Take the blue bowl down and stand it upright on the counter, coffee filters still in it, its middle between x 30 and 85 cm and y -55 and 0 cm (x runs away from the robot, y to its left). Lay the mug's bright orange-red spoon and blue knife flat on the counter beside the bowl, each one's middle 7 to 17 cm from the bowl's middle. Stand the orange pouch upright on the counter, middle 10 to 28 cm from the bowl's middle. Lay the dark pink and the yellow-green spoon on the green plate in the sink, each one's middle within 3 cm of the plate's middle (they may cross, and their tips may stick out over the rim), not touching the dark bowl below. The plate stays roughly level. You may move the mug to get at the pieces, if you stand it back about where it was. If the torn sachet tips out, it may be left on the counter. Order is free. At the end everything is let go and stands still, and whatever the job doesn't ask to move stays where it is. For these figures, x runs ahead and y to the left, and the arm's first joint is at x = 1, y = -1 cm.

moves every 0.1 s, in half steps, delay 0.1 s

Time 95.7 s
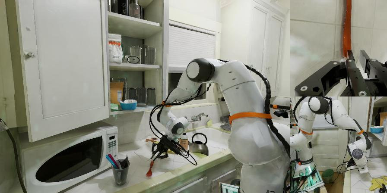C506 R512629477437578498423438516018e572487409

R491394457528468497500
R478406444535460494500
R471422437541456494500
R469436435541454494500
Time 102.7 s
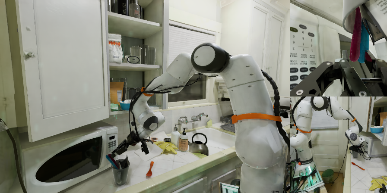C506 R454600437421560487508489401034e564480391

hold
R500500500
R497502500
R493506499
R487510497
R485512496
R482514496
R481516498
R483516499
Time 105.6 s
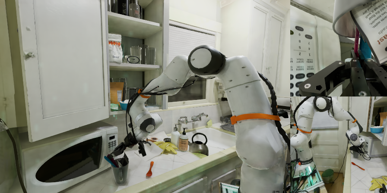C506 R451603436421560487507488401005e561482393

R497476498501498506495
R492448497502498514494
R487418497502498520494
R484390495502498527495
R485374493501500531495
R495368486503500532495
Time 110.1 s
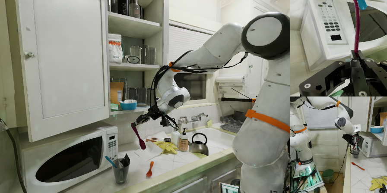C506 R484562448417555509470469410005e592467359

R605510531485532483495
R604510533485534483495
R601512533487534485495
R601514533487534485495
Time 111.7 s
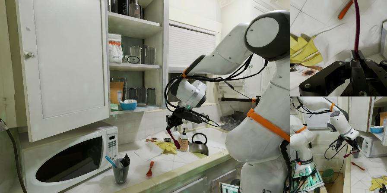C506 R537575469454584527415466460005e594468351

R586532542486532482495
R582530544488532483495
R580528547487532485495
R577528550487532485495
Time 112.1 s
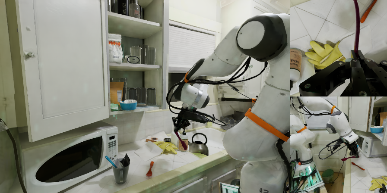C506 R551580473466590527407472477005e591468354

R575528551487532485495
R576530552485532486495
R576530552485532486495
R572528551486530489495
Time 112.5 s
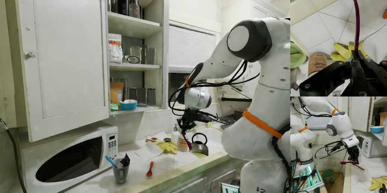C506 R564585478479594525402479494005e590467361

R572530551486532489495
R570532553485534490495
R567530550485532490495
R567532550485532490495
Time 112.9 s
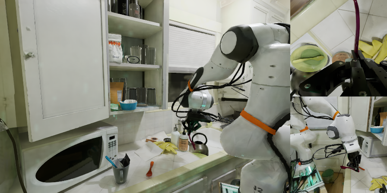C506 R576590484489597521402486512005e590468370

R569534551485534490495
R565532551485532493495
R565534553485534493495
R568536556485536493495
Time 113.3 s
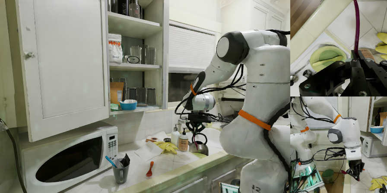C506 R587595490497599516405493530005e593469380

R568534553488534493495
R571536556488536493495
R572538557488538493495
R565536553488534493495
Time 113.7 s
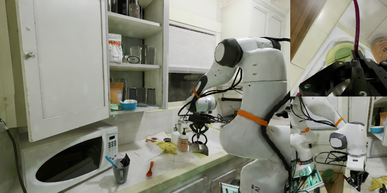C506 R598600496504599511412498547005e597472390

R565538556489536494495
R566540559489538494495
R561536555489534494495
R561540558489536494495
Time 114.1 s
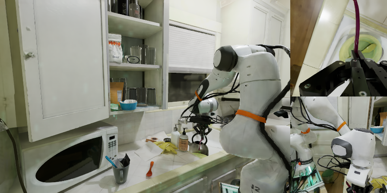C506 R608606502508600505423503564005e601477399

R560542562489538494495
R550538557491534495495
R548538558491534495495
R542536556491534495495
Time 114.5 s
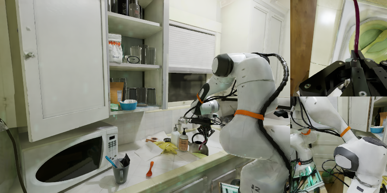C506 R618611509509600500437506577005e604483409

R538532552491532495495
R527524544494524495495
R519522540494520495495
R513518535494518498495
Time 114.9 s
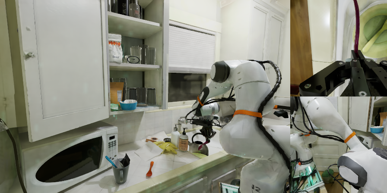C506 R624616514510599495449509586005e606489416

R510514533494516498495
R508512529496514499495
R506510528496514499495
R503510525496512499495
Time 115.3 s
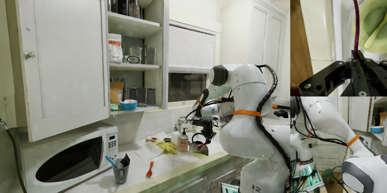C506 R627619517511599493457511590005e607493420

R501508524494512501495
R500508523496512502495
R497506520496508502495
R492504517497506500495
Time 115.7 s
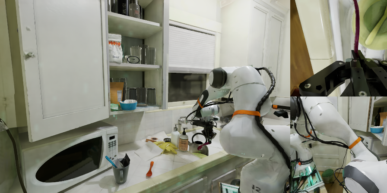C506 R629620519511599491462512592005e607495422

R489500514
R487498510
R487496510
R488496509
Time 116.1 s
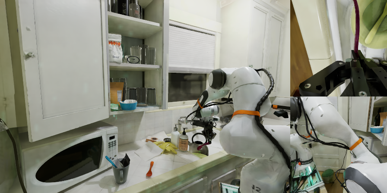C506 R629621520511599491464512592005e607496423

R489498507
R493500505
hold
hold
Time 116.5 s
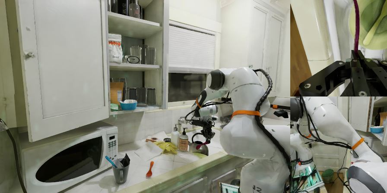C506 R628620521511599490465513593005e606497424

hold
hold
hold
hold
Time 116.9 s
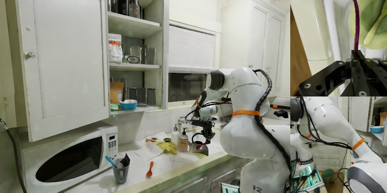C506 R628621521511599490465513593005e606497424

R509514517499514504495
R518530535498532503495
R521544552498546506495
R519554563498554506495
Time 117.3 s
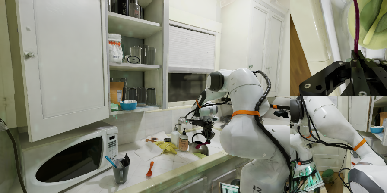C506 R629622523508599488471513595005e606500426

R510564569498558506495
R504568572499560507495
R502580565501552506495
R505584555499544504495
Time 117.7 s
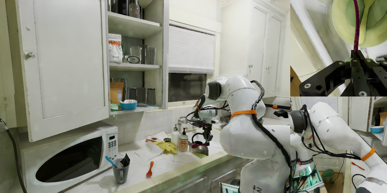C506 R630630530500599486497514599005e608512433

R507582543500536503495
R507560533500526503495
R509548525500518500495
R509538517500512500495
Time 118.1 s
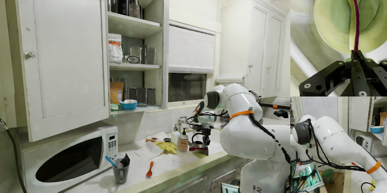C506 R629642535496599486511515598005e609524438

R510534513501508498495
R510532510501508498495
R509526507501508498495
R510522510503508500495
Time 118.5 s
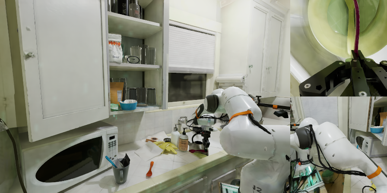C506 R629647536496599485512515598005e610529440

R510520510503508500495
R510520510503508500495
R510522510504506498495
R511522509504506498495
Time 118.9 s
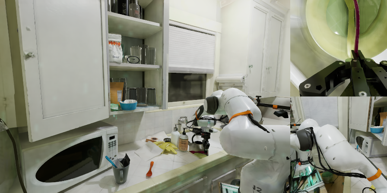C506 R629649536496599485512516598005e610531440

R511516511504506498495
R513510513504506498495
R512506514504506498495
R511504511504506498495
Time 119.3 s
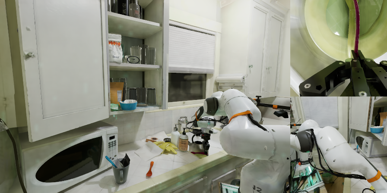C506 R629651535495599484512516598005e610532440

R511504511504506498495
R511504509504506498495
R511504509504506498495
R508504506504504498495
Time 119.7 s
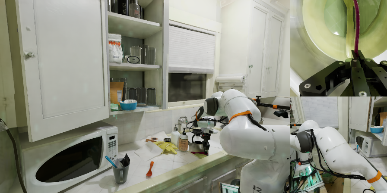C506 R629651536496599485513516598005e610533440

R503504505
hold
hold
hold
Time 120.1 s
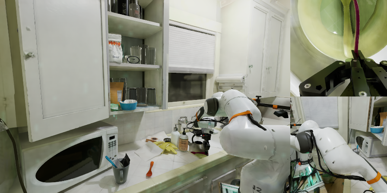C506 R631652537496599486515514598005e610533440

hold
hold
hold
hold
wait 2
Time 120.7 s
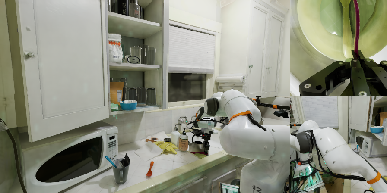C506 R630652537496599487515514598005e610533440

hold
hold
R502498497498500499522
R502498497498500499522
R501498498500500500521
